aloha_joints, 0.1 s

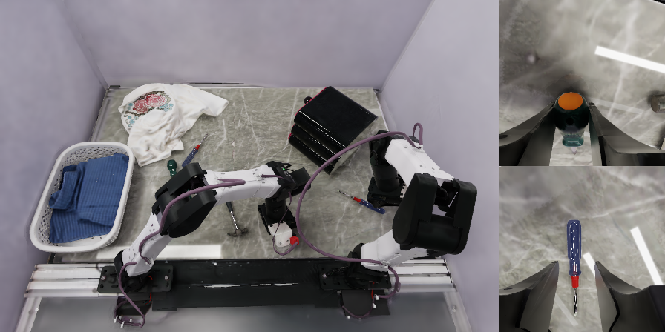R joints -13 90 57 -68 32 109, 210 -412 81, -26 -48 -84, -88 47 0, 43. L joints -64 129 99 -63 21 101, 161 -88 21, -34 -12 -93, -27 96 -2, 34. Camera -123 9 860, 50 -2 -86, -2 -100 2
[-1.125, 2.256, 1.732, -1.099, 0.364, 1.759, 0.42, -0.228, 1.566, 0.998, -1.191, 0.566, 1.894, 0.51]

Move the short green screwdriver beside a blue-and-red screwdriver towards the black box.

[-1.134, 2.258, 1.724, -1.115, 0.371, 1.759, 0.68, -0.226, 1.577, 1.005, -1.205, 0.577, 1.896, 0.52]
